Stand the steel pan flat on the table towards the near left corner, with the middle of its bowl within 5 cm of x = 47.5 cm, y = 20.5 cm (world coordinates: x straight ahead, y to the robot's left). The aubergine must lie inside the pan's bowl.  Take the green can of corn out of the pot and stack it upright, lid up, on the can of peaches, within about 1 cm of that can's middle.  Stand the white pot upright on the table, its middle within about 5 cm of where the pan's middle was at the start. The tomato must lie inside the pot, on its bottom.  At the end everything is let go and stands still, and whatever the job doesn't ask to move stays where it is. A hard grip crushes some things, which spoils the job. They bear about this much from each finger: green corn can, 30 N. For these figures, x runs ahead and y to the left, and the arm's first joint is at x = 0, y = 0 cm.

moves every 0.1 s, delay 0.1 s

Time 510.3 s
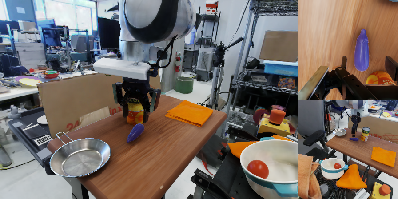C524 R493566359500600500409500541064e569423313

hold
R500509500
R500517500
R500524500
R499522500
R496522502
R494520503
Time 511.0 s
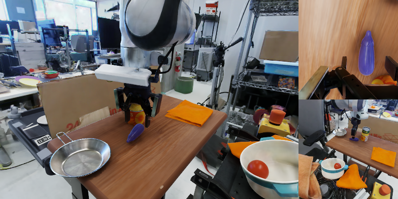C524 R495570358502600499409502541064e567425314

R493518504
R493517504
R493516503
R493516503
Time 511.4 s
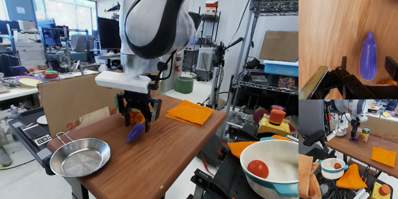C524 R495574357502600499409502541064e566427315

R493516503
R493514503
R493511503
R494509503
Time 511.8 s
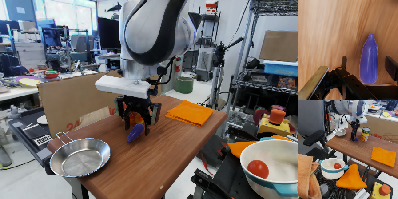C524 R494576358502600499409502541064e565429316

R494507503
R494506503
R494505503
R494505503
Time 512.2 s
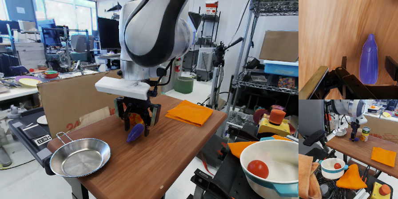C524 R494577358502600499409502541064e564430316

R496505502501500502460
R497504501500500501460
R498503500500500501460
R499501500500500501460
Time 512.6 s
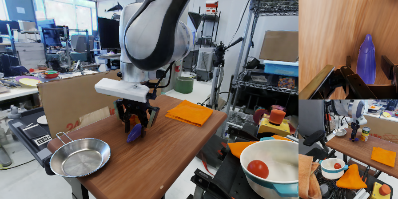C524 R493578358500600500409500541047e564430317

R499499500500500500460
R500499499500500500467
R501499499500500500474
R501499499500500500474
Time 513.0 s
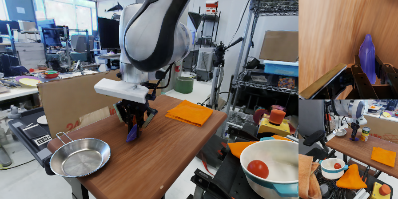C524 R492579359500600500409500541026e563431317

R501499499500500500474
R501499499
R501499499
R501499499
R502499499
R502499499
R502499499
R502499499
R502499499
R502499500
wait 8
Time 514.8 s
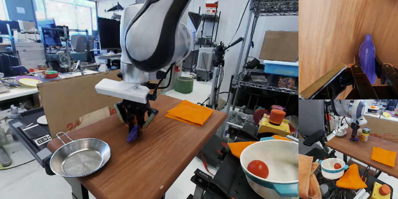C524 R493579358500600500409500541026e564430317

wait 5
R500478500
R500455500
R498451486500494499490
R497454470499488498490
R498467461499485498490
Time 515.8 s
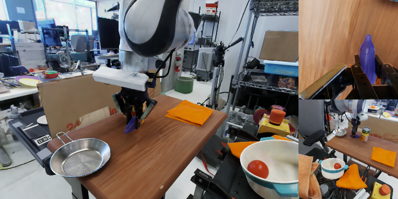C524 R491569358498600501408498539026e567426314

R494479456500482497490
R490487457500481497490
R487491460501481497490
R480494465501481497490
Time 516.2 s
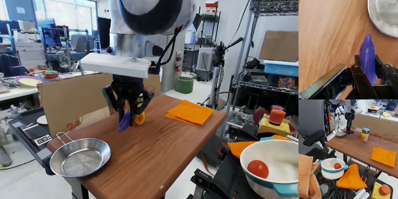C524 R487562345497600499403498524026e570420309

R474497469501481497490
R471499473501481497490
R464506480501481497490
R458515485501480497490
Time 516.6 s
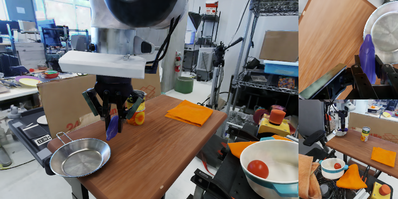C524 R481560334497600499400497505026e569420307

R457523490501481497490
R462532496501483497490
R470537501501485497490
R477537504501487497490
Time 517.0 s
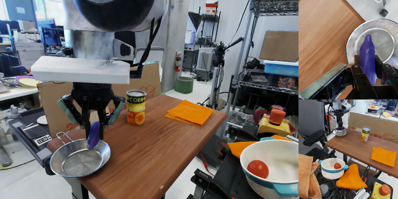C524 R471563328497600499401497488026e563425307

R481533505501489497490
R483528505502491498490
R485523504502492499490
R487519504502494499490
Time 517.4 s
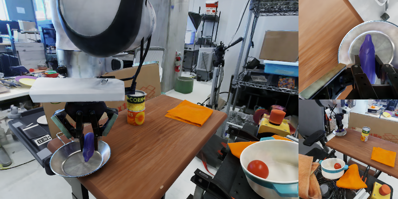C524 R468570328499600498403498478026e559431309

R488517503502495499490
R489517504502497499490
R490518504
R491519504
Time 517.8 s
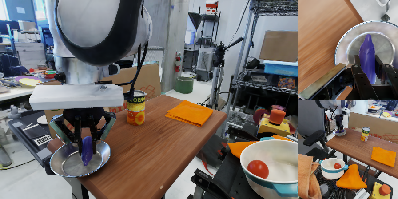C524 R467573328499600498403499474026e557434309

R492517504
R492515504
R492512504
R492510505
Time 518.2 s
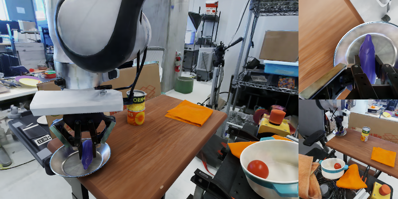C524 R467575328500600498403499474026e556435310

R492509505502499500518
R492509505502499500518
R493509504502499500518
R495508503501499499512
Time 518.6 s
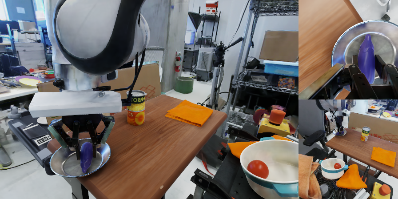C524 R466576329499600499404499474037e555436310

R497505502
R499501502
R501499501
R503497501
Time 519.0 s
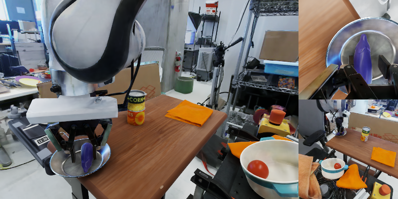C524 R464578329499600500404499473044e554439310

R503497500
R504497499
R504497499
R503497499
R503497499
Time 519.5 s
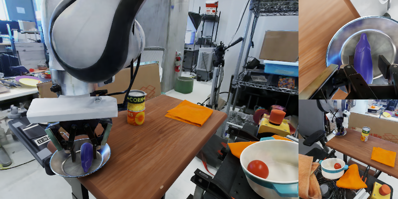C524 R464578330500600500404500473044e554439310

R502497499
R502497499
R501497499
R501498499
